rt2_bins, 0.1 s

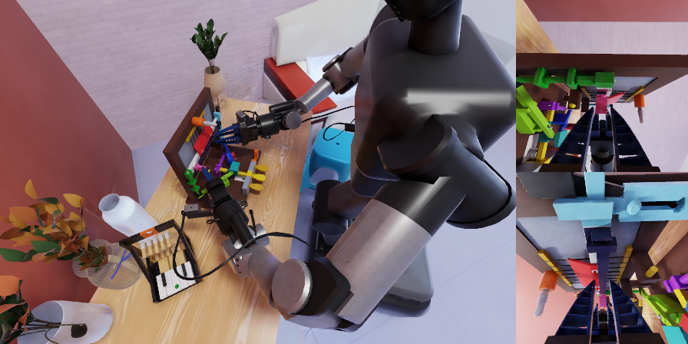R 496 -50 201, 86 51 -2, -3 0 -100, 23. L 486 104 202, 69 -72 0, 2 2 100, 27. Camera 220 458 796, 13 -55 -83, -97 -22 -1

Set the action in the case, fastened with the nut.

0 127 127 128 128 128 128 199 127 129 128 128 128 128 187
